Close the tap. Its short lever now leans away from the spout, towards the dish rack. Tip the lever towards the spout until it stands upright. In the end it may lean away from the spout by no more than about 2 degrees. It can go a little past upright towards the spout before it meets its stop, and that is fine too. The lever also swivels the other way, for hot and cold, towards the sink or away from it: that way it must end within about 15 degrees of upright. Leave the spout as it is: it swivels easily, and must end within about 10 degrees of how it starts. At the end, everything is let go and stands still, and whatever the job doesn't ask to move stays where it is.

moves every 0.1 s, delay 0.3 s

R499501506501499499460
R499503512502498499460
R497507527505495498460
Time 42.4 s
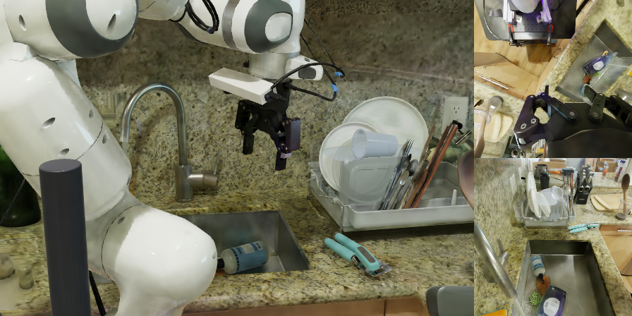C517 R509589521493600506435490576088e446510418

R497510538507492497460
R495514553509490495460
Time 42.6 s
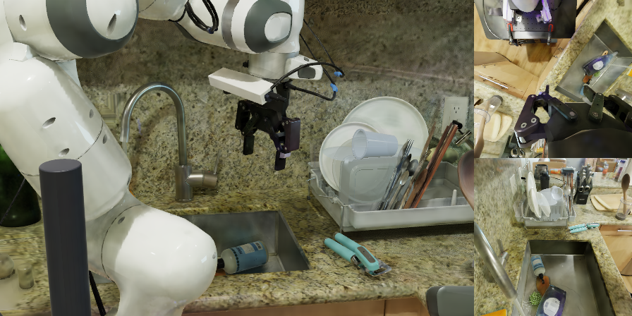C517 R508589522493600507434490575080e446510418

R494515560510489495460
R494516564511488495460
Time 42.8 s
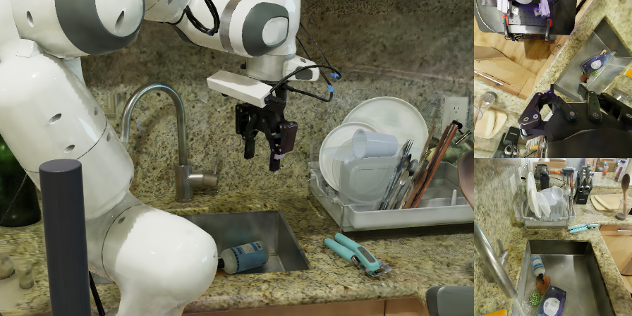C517 R507592530495599512429488570056e448509421

R495515563511488495462
R494514563511488494472
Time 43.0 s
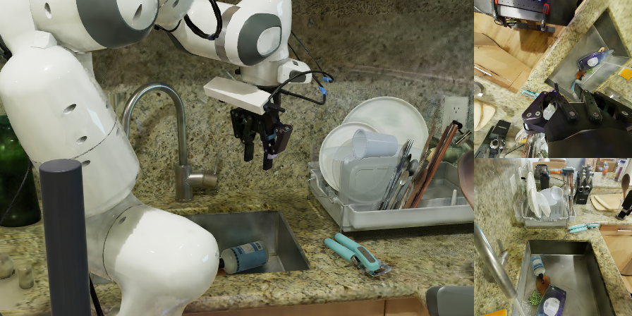C517 R506594539497598517425486564042e451508424

R494515563511488494482
R494515563511488495491
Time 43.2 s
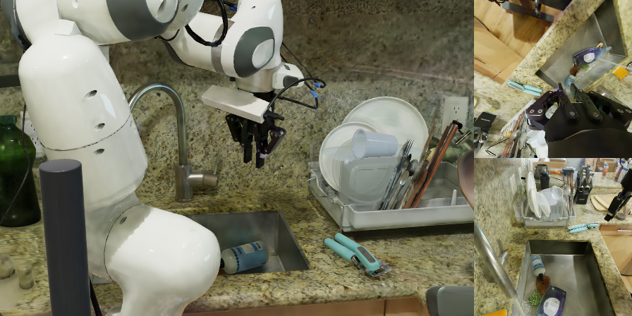C517 R505597552499597525419485556023e455507430

R495515563511488495500
R494514564511488495500
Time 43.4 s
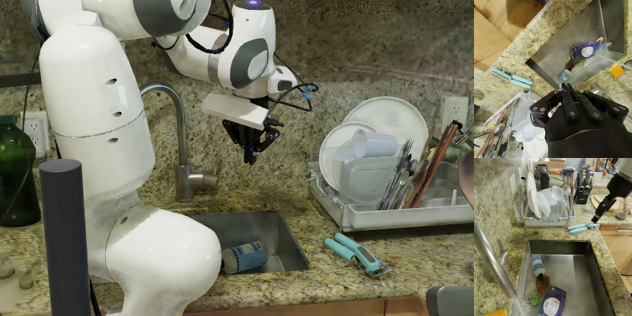C517 R503600565501595533413484547004e459507438

R494514564511488495500
R494514564511488495500
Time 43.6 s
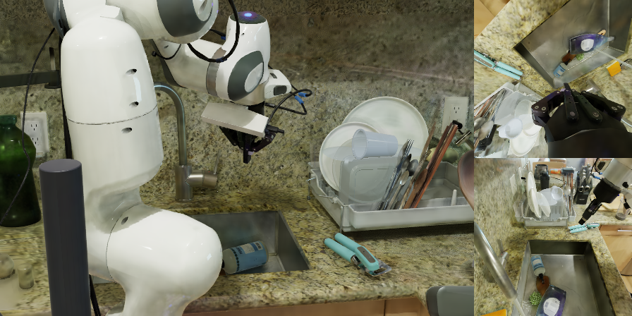C517 R501604578501592540409485537000e464508446

R494514564512488495500
R494514564512488495500
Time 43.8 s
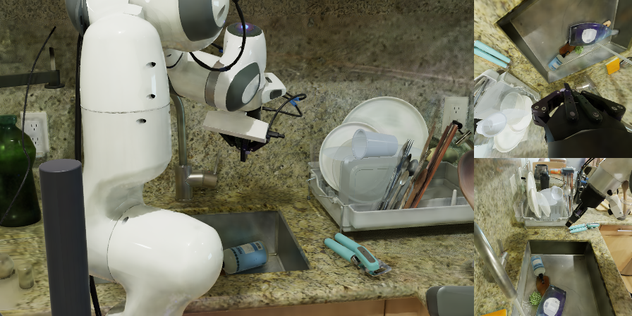C517 R499608595500587549404486525000e470511458

R494514564511488495500
R495513564511488495500
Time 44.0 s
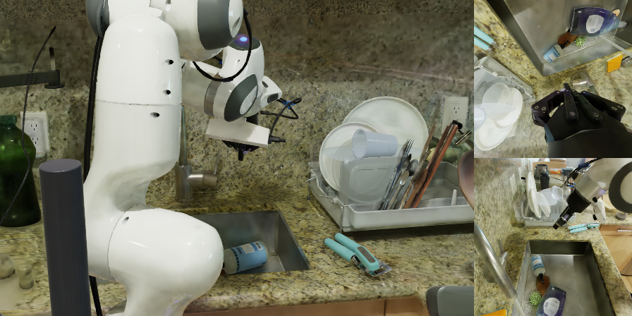C517 R497611608499583556402488515000e474515468

R495512564511487494500
R496511555510489495500
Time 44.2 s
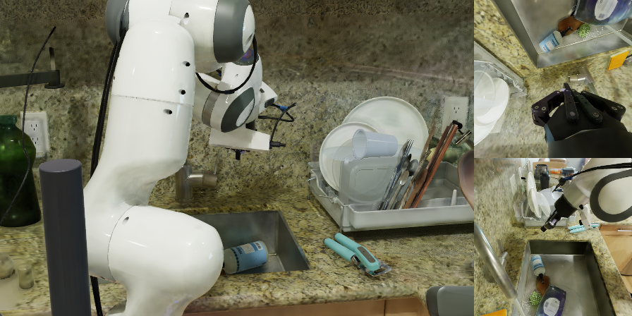C517 R496614617497579561401491508000e477520475

R496509547508492497500
R498504530506494498500
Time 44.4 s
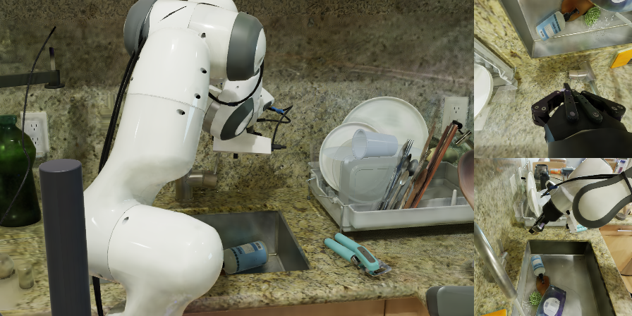C517 R494617630494574566400495498000e482527484

R499501520504496499500
R500499508
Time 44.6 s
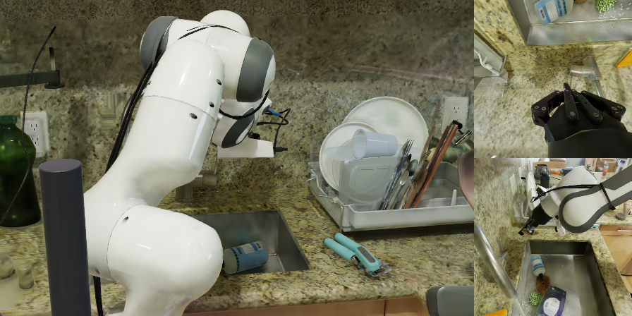C517 R493620643491569571401499489000e486537492

R499498503
hold
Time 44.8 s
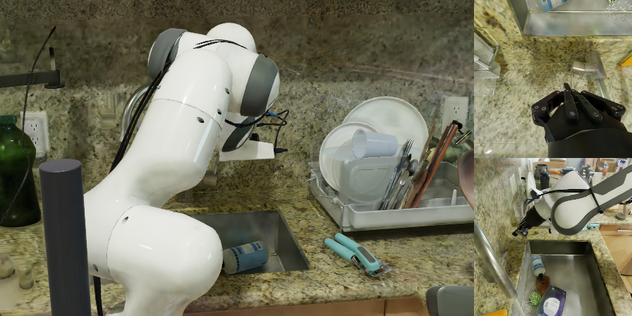C517 R493621647489567573401500486000e488541495

hold
hold
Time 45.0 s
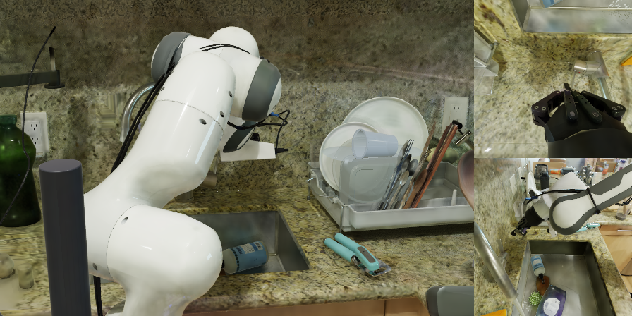C517 R492621648489567574401500485000e488542496

R500502504
R500504509
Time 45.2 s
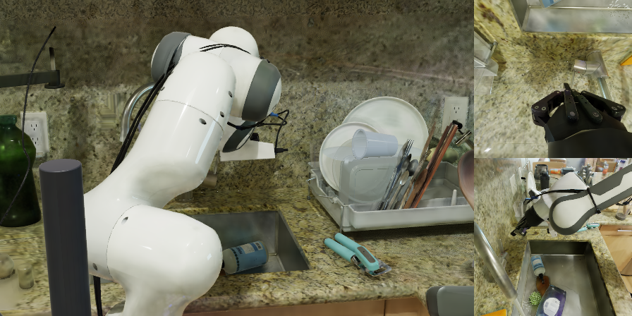C517 R492621648489567574401500485000e488542496

R499509521
R498513529
R495513531
R495511527
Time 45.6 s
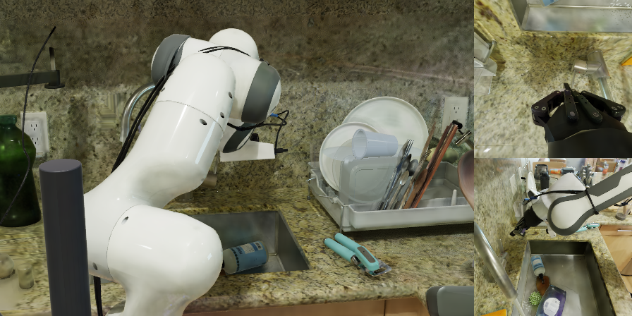C517 R492622650489567573401500485000e488544497

R492506518
R490504512
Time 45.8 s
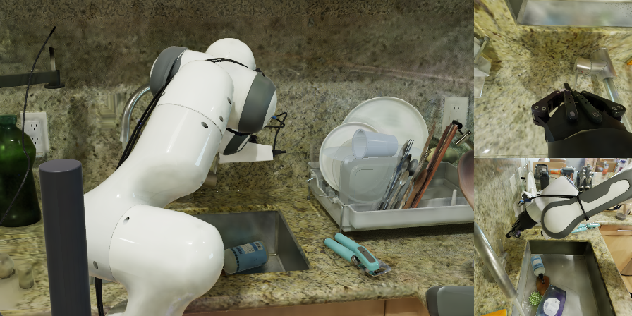C517 R491626657489567574401500485000e486551502

R489501504
R490499501
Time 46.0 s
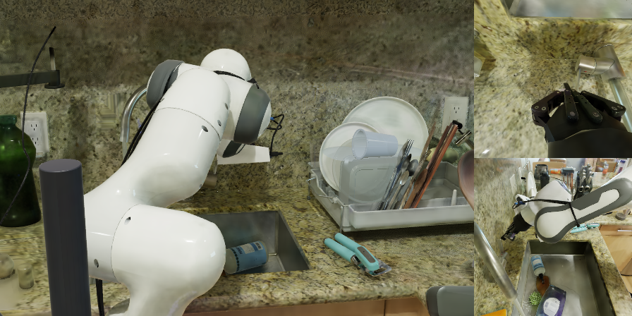C517 R489627661489567574401500485000e484555505

R491498499
R489498498
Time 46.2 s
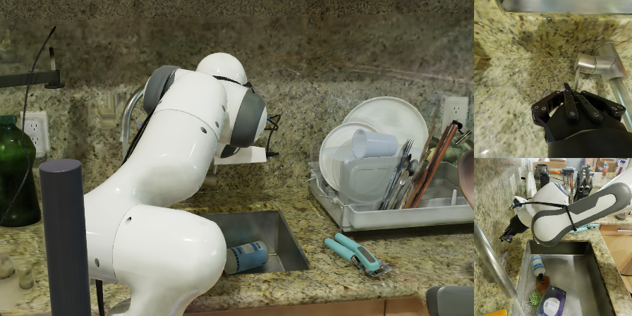C517 R487628662489567574401500485000e483557506

R489498498
R490499498
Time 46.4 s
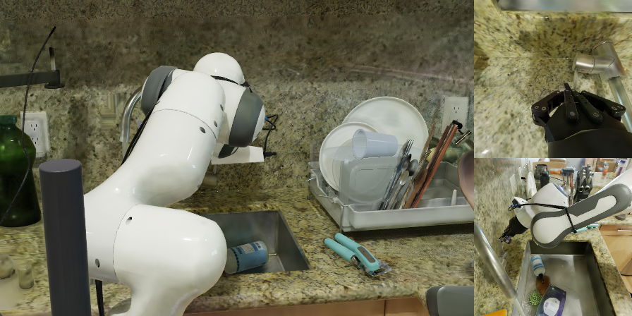C517 R485627662489567574401500485000e481556506

R492499499
R492499499
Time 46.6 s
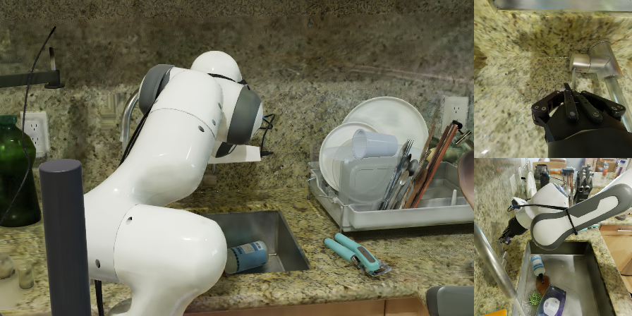C517 R483627662489567574401500485000e481556506

R495500499
R496500499
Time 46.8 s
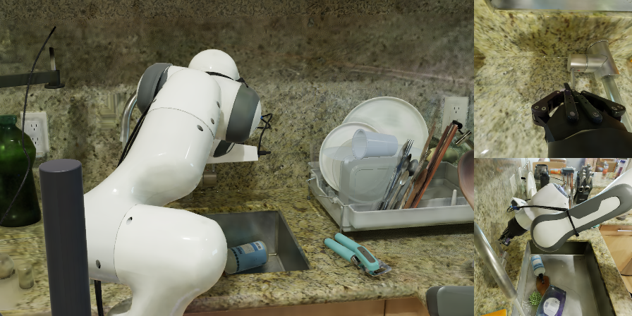C517 R482626662489567574401500485000e480555506

R498501499
R498501500
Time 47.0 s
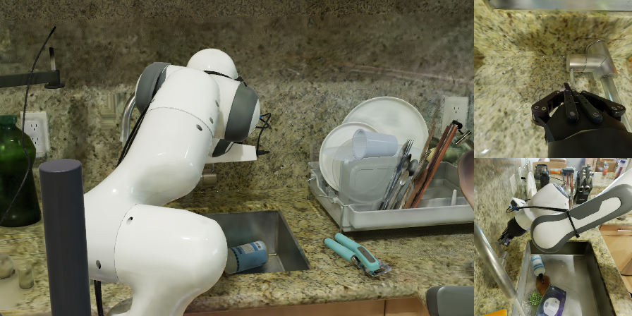C517 R481626662489567574401500485000e480555506

hold
hold
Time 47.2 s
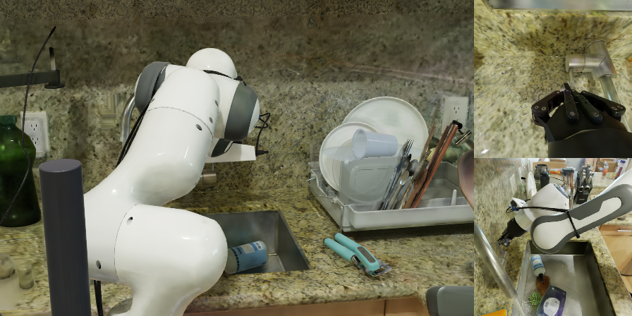C517 R481626662489567574401500485000e479554506

hold
hold
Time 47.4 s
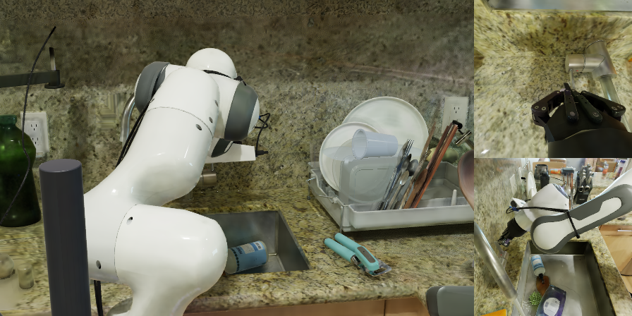C517 R481626662489567574401500485000e479554506

hold
R509498498500500500540
